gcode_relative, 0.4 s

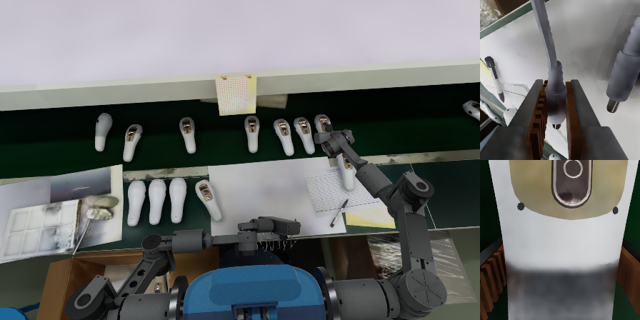R 675 -407 33, 53 -5 -85, 0 -100 6, 51. L 271 -194 36, 15 -67 -73, 38 72 -58, 9. Camera 22 14 1124, 46 -1 -89, -6 -100 -2

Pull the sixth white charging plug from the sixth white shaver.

T1 G91 G1 X-0.3 Y-0.1 Z-2.6 A0.0 B0.0 C0.0 S8.8
T2 G91 G1 X0.1 Y-0.2 Z-3.9 A0.0 B0.0 C0.0 S0.0
